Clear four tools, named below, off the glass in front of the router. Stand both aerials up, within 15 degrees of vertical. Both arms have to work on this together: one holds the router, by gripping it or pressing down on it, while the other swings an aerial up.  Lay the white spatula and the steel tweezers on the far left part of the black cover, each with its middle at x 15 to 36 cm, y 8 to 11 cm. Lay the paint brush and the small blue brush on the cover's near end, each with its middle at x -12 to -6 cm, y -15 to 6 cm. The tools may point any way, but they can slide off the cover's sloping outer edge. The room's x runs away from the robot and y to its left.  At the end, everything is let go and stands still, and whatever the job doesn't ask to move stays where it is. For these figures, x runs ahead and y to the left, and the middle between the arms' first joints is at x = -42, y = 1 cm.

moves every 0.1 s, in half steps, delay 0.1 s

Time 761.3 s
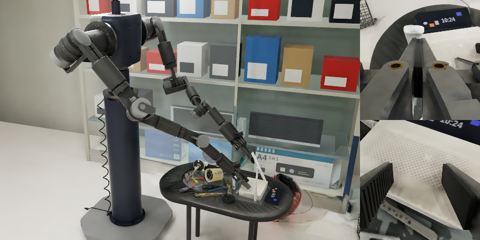C520 R581725643573569499498501400049e451624623 L587699669561564454441500420000e503633783

R497502499 L525488493499506496500
R497504499 L520492497
L521492492499504498500
L524492489497506497500
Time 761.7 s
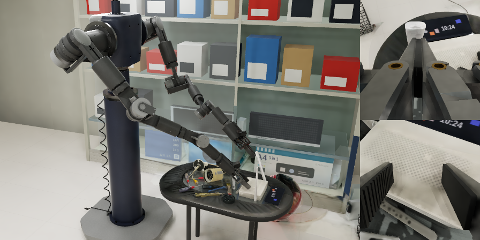C520 R581725643573569499498501400049e451624623 L591698668561563452438500421000e505632783

L529492492496506495500e507492495
R497502499 L520496497
R497502499 L520498497499502498500
R497502499 L524496489497506497500
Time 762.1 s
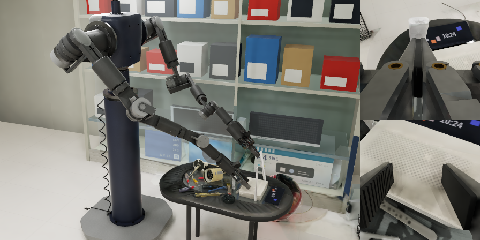C520 R581725643573569499498501400049e451624623 L595697667561561448435500424000e507630783

R497502499 L526496490497506497500
L521498494
R497504499 L516498496499502498500
R497502499 L511498496
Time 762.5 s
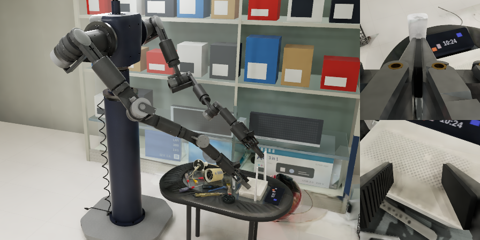C520 R581725643573569499498501400049e451624623 L600696664560558445432499427000e510627781

R504494500 L500492504500500500540
R511484502 L488484513500500500540
R516480503 L485486516500502500540
R512476504 L489490510499502498523
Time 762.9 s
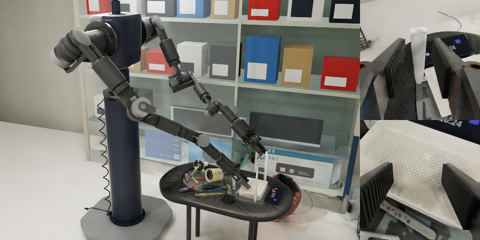C520 R581724643572570499498501400049e451624622 L601692665560557444432499427034e511627783

R504478499 L496492508501500497509
R502480499 L495494504
R502482499 L496492501
R502484499 L497494503
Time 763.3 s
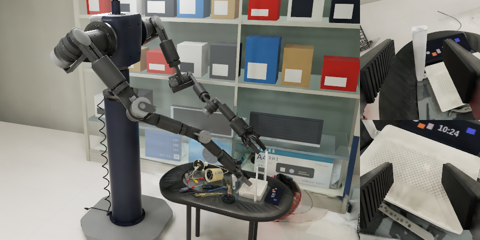C520 R582720643572570499498500400049e451624621 L599690666560557444432500427049e511628786

R502486499 L497496503
R502488499 L497496503
R502488499 L499496503
R500488500 L499496503e491508499
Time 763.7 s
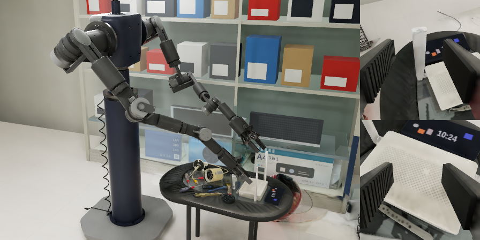C520 R582718643572570499498500400049e450624619 L599689667560557444432500427049e511629787

R500490500 L499496503e489508500
R500492500 L499498503
R502492499 L498496501
R502492499 L498498501
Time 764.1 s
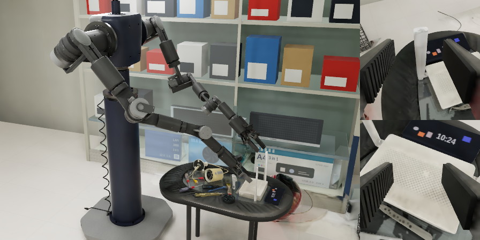C520 R582716643572570499498500400049e450624618 L599688667560557444432501427049e510630787

R500492500 L498498501
R500492500
R502492499 L498498501
R502494499 L498498501
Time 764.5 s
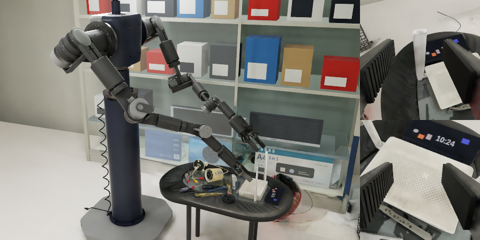C520 R582715643572570499498500400049e449624617 L598688667560557444432500427049e510630788

R500494500 L499498503
R500492500
R502494499 L498498501
R502494499
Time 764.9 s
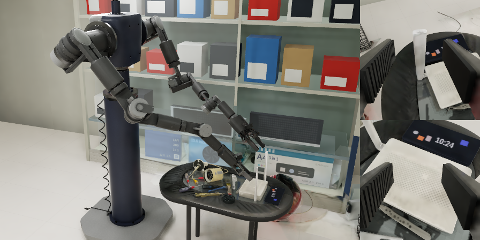C520 R582714643572570499498500400049e449624616 L598687667560557444432500427049e510630788

R500494500 L498498501
R501492502
R501494502 L499500503
R502496499
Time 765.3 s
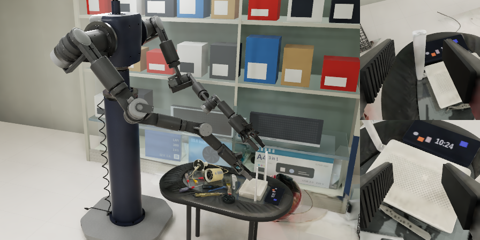C520 R582713643572570499498500400049e449624616 L598687667560557444432500427049e510630788

hold
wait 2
R495498498499500503500e497500492
R476500492497496510500e495496476
R452500490494488519500e494490455
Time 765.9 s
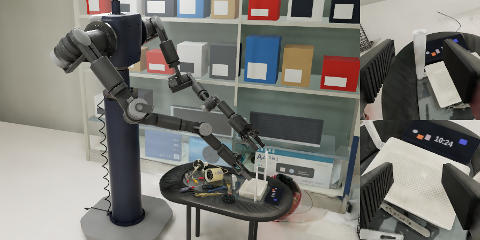C520 R580713643570572499498500400049e449624614 L598687668560557444432500427049e510630789

R426500491491480529500e493484441
R399500499493472534500e490478433
R381498506495468538500e489476429
R373498508497468537500e490476438
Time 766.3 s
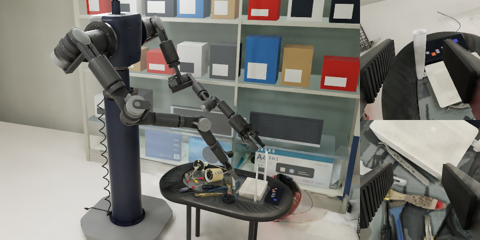C520 R564714644554584505513497401049e447622604 L598687668560557444432500427049e510630789

R390492508498470529500e490480450
R429494503498482518500e492486467
R476496498500494506500e498494488
hold
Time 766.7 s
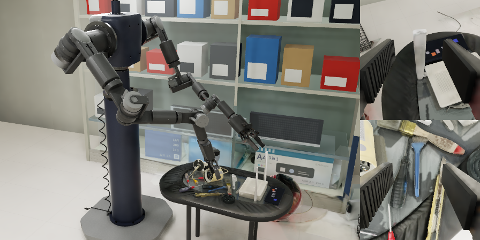C520 R541714646532594512534500406049e445618594 L598687668560557444432500427049e510630789

hold
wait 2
R507514502e504504511
R522542507500502500500e511512534
R524566508500504500500e515516552
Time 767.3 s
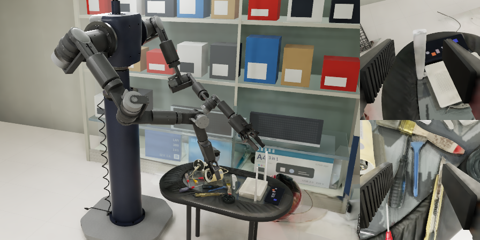C520 R542716645532594512535500406049e446618595 L598687668560557444432500427049e510630789

R514556514e512514545
R503524509e506506521
R500504506
hold
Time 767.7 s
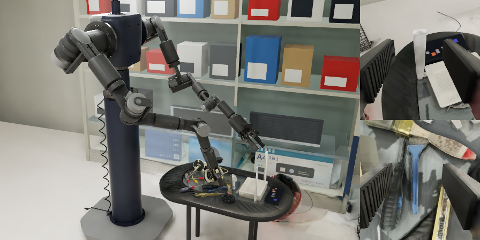C520 R545724646532594512533500406049e448620602 L598687668560557444432500427049e510630789

hold
hold
R502512499500502500467
R504524499500502500468
R501528502500500500479
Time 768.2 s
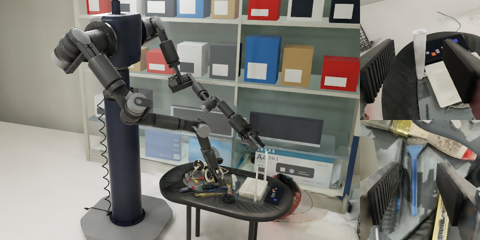C520 R546726646533594511533500406029e448620603 L598687668560557444432500427049e510630789

R501518502
R499516503
R501518502
R494516500
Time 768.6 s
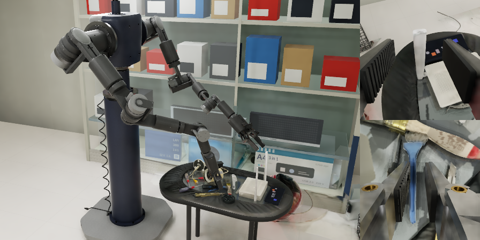C520 R546730646533594511533500406016e448621605 L598687668560557444432500427049e510630789

R490512502
R491508499
R494504500
R496504500501500502491
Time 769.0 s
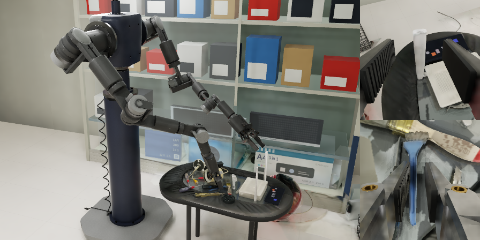C520 R547730648534593512533500406016e448622606 L598687668560557444432500427049e510630789

R496504500501500502491
R497502499498500501495
R497504497
R497504499
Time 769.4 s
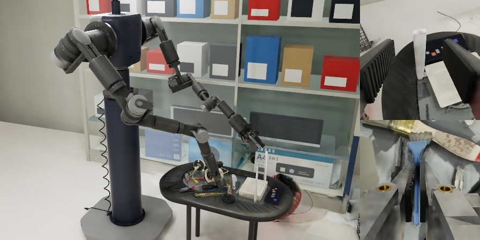C520 R546730648534593513532501405005e448622606 L598687668560557444432500427049e510630789

R497502499
R496496500
R497488499
R499480498
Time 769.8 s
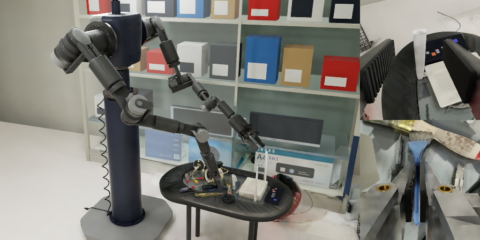C520 R545730648533594512533500406005e448622606 L598687668560557444432500427049e510630789

R499472498
R501470497
R503472497
R502472499
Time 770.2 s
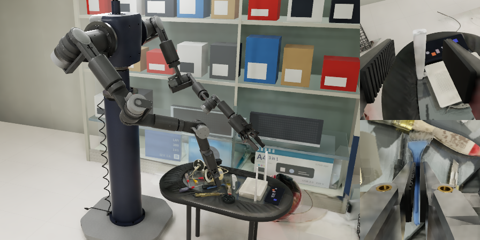C520 R544726647532594512533500405005e447621603 L598687668560557444432500427049e510630789

R502472499
R502472499
R502472499
R502470499
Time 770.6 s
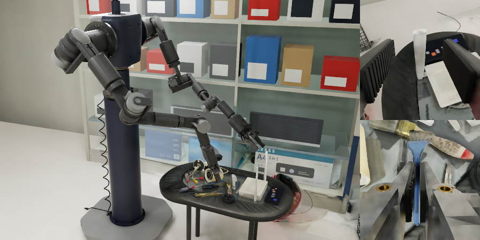C520 R544720647532594511533500405005e447619600 L598687668560557444432500427049e510630789

R501472497
R503484497
R504496499
hold
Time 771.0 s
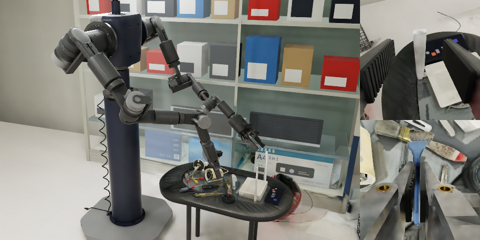C520 R545716647533594511533500405005e448618598 L598687668560557444432500427049e510630789

hold
R500496506500498500500e500498496
R499492522500492496500e504492492
R496484542499482492500e505484485
R485482557497474491500e510476481
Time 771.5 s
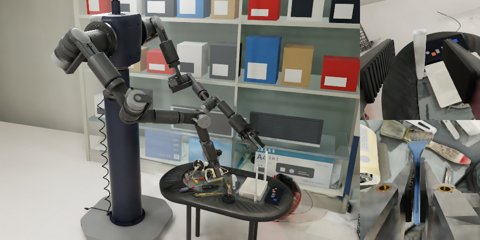C520 R544715650534593513537500407005e448616597 L598687668560557444432500427049e510630789

R472484568496468489500e513468476
R452490573497464491500e516460473
R427498569497460492500e517454470
R406508556497460497500e515450467
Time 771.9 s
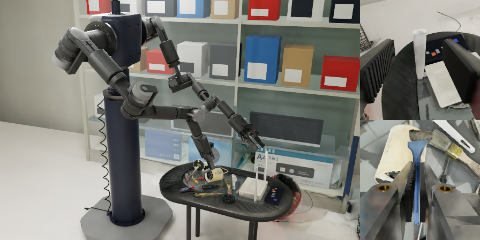C520 R536712666537591520558495419005e451610593 L598687668560557444432500427049e510630789

R387518540496462501500e516448468
R375524520498466505500e515448471
R371526503496470508500e514450474
R377526485495474510500e511454477
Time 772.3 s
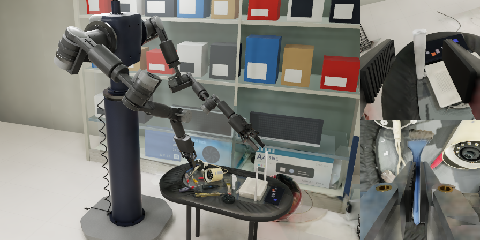C520 R511716675528591529578496437005e454599586 L598687668560557444432500427049e510630789

R394522477495480510500e508460482
R420516474496486508500e508468486
R453510481498492505500e504480492
R483504489e501492497
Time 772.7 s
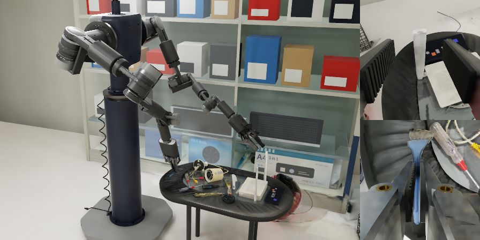C520 R492720672519593530585500448005e456592583 L598687668560557444432500427049e510630789

hold
hold
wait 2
R500512500
R500524500
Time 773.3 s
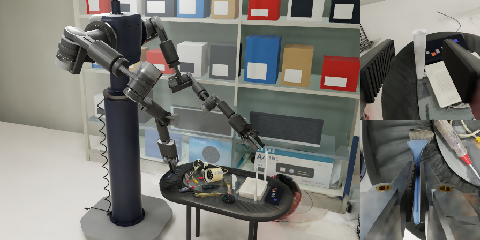C520 R490720670518594530586500449005e456591583 L598687668560557444432500427049e510630789

R498528501
R498526501
R498518501
R498514501
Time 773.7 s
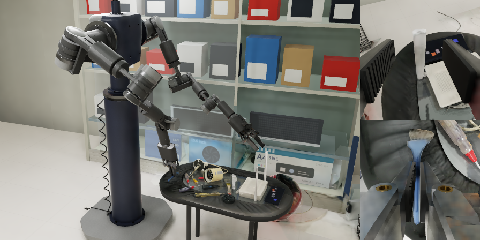C520 R490725670518594530586500448005e455594584 L598687668560557444432500427049e510630789

R500508500
R498504501
R501502502500500500513
R500502500500500500513
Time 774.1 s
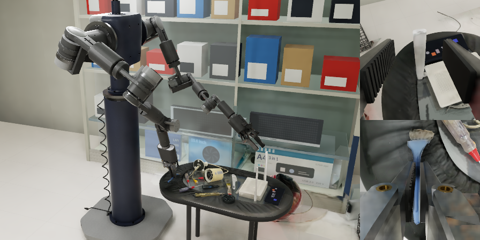C520 R490727670518594530586500448005e455595584 L598687668560557444432500427049e510630789

R500500500500500500510
hold
hold
hold
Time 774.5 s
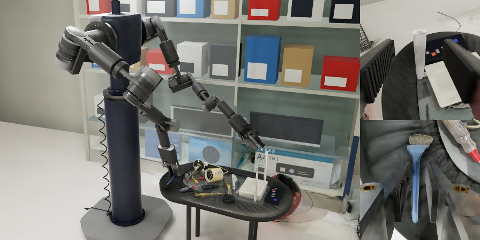C520 R490727670518594530586500448017e455595584 L598687668560557444432500427049e510630789

hold
R500488500
R500476500
R500472500
R502484499
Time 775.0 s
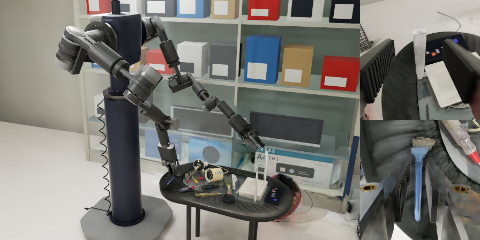C520 R489724671517594530586500449017e456594584 L598687668560557444432500427049e510630789

R504482499500500500534
R500474500500500500534
R502470499500500500522
R502472499500500500505
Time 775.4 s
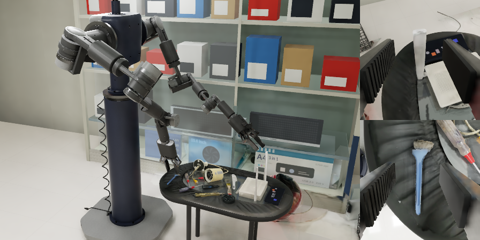C520 R489720670517594529586500449047e456591582 L598687668560557444432500427049e510630789

R504472500
R503470501
R502480499
R502492499
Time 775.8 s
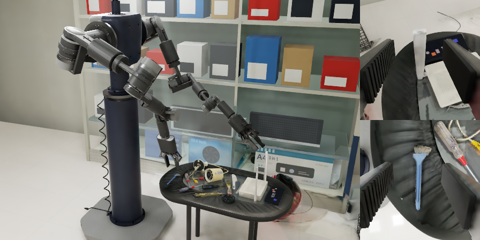C520 R489714670517594529586500449049e457587581 L598687668560557444432500427049e510630789

hold
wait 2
R505498502e500502500
R520496508500498496500e498506501
R538492516502494493500e497512503
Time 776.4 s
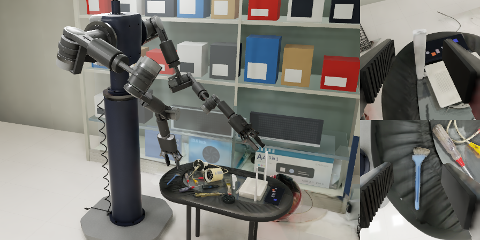C520 R490713671518594530586500449049e457587581 L598687668560557444432500427049e510630789

R553488521503494490500e496518508
R568486524502494489500e495524510
R579482524501492487500e494530513
R592478524503492484500e494534513
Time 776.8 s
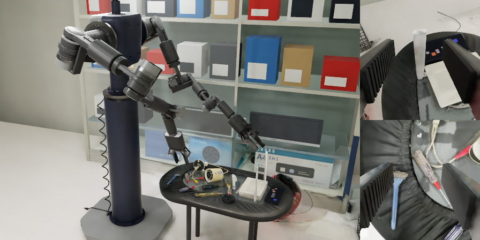C520 R503710675524592532589493455049e456591583 L598687668560557444432500427049e510630789

R597476520503492484500e493536515
R600474510501492485500e492538518
R603476501501492485500e491540521
R599478491499494485500e489542521
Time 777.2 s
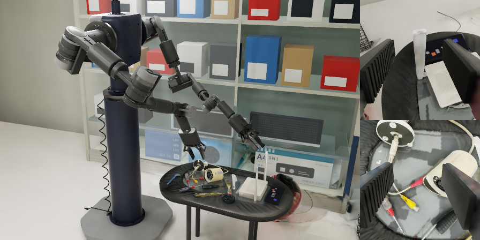C520 R522705677532589534590483461049e455597585 L598687668560557444432500427049e510630789

R593484481497496486500e489542523
R586488473500496487500e489540523
R575496462499496492500e487538522
R566504452498496494500e487538524
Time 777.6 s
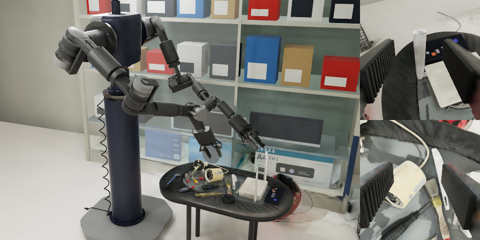C520 R545701672540585534590470468049e452606590 L598687668560557444432500427049e510630789

R553510448499498496500e487536524
R540516447499498496500e487534522
R530520448499498498500e486532520
R520526450500496500500e489528521
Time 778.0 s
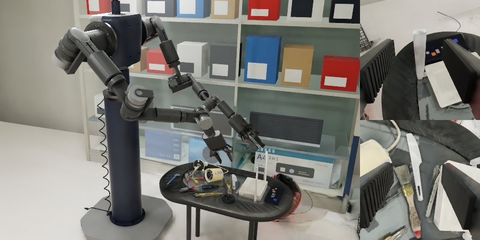C520 R556703661542584534590466472049e449614595 L598687668560557444432500427049e510630789

R512528453e490524519
R504528458501498502500e490520514
R498528467e492518514
R497524474e493514511
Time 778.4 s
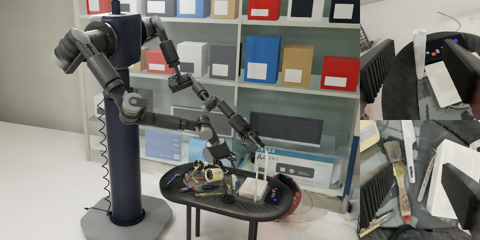C520 R558708651541585534591466475049e447618598 L598687668560557444432500427049e510630789

R496518482501498502500e495510508
R497510491e498506507
R501504497e499502503
R500502500
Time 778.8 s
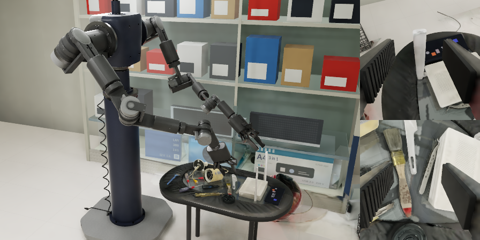C520 R558711647540585535591467476049e446620599 L598687668560557444432500427049e510630789

hold
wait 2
R502522499e503504514
R504564500e510512539
R498574505e510512545
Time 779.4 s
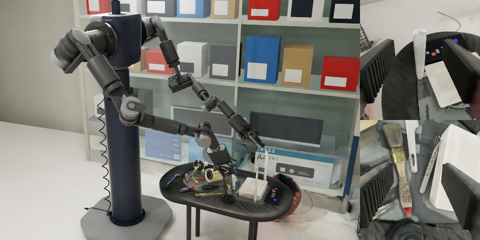C520 R558715646540585535591467477049e447621601 L598687668560557444432500427049e510630789

R493538509e505506524
R496508508
hold
hold
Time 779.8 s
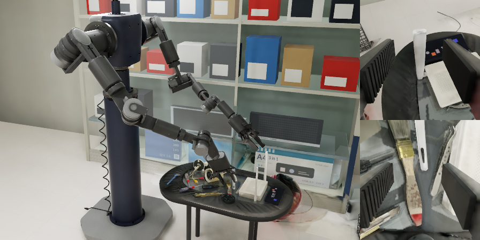C520 R557723647539585535592467476049e448622606 L598687668560557444432500427049e510630789

hold
hold
R502512499500500500483
R504524499500500500483
R503528501502502499489
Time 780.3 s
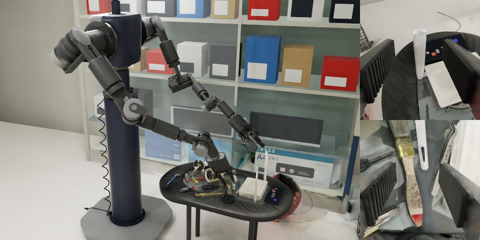C520 R557724647539585535592467477044e448622607 L598687668560557444432500427049e510630789

R501524504
R499520503
R494516502
R490512502
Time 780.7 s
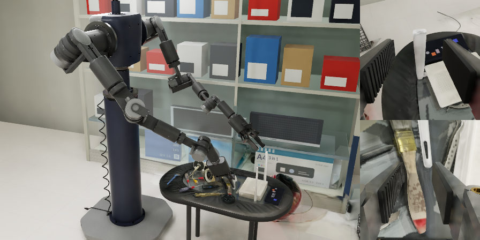C520 R558729647540585535591467476030e450622611 L598687668560557444432500427049e510630789

R492508501
R495506498
R500502500501500502470
R500500500501500502470
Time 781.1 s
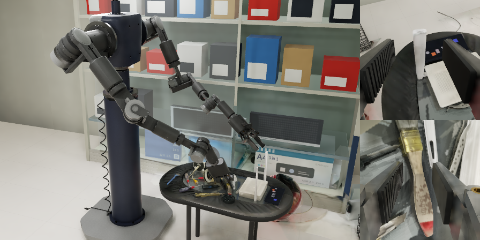C520 R557731648540585535591467475030e449623612 L598687668560557444432500427049e510630789

R502498499500500500482
hold
hold
hold
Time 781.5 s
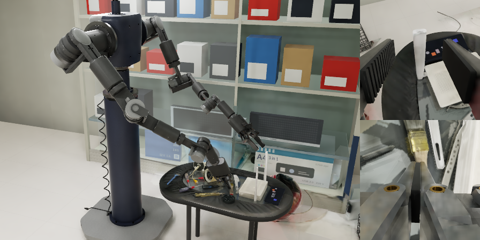C520 R558730647541584536591467475000e450622612 L598687668560557444432500427049e510630789

R500492500
R500484500
R499478498
R501474497
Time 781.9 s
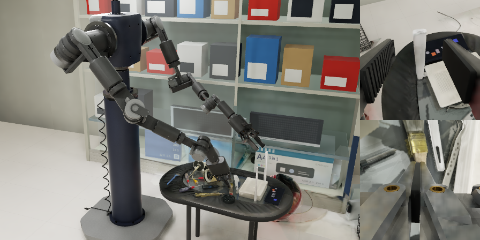C520 R558729648540584536591468474000e450623611 L598687668560557444432500427049e510630789

R501472497
R501472497
R501474497
R501472497
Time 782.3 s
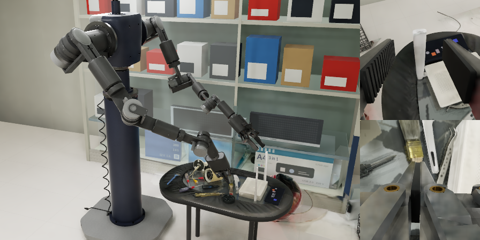C520 R557723648540584536591468474000e447623606 L598687668560557444432500427049e510630789

R501470497
R503470497
R503472497
R501472497
